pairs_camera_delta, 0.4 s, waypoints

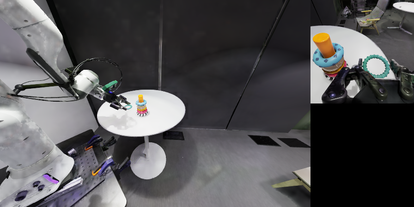R -197 21 647, 87 47 16, -10 48 -87, 65. Camera 498, -1 -87 -49

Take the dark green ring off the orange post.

position x=+2 y=+66 z=+51 rotation rx=+0.1 ry=-0.4 rz=+0.1 grip=-21
